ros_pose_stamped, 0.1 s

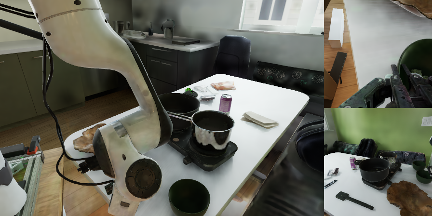R 350 -27 52, -3 71 -70, 97 19 14, 11. Camera 296 -521 567, 33 83 -45, 93 -37 0
pose: {position: {x: 0.3498, y: -0.0274, z: 0.0522}, orientation: {x: -0.567, y: -0.728, z: -0.293, w: 0.252}}
gripper: {position: 0.0110}

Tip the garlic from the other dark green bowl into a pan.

pose: {position: {x: 0.3545, y: -0.0260, z: 0.0736}, orientation: {x: -0.567, y: -0.728, z: -0.290, w: 0.253}}
gripper: {position: 0.0000}
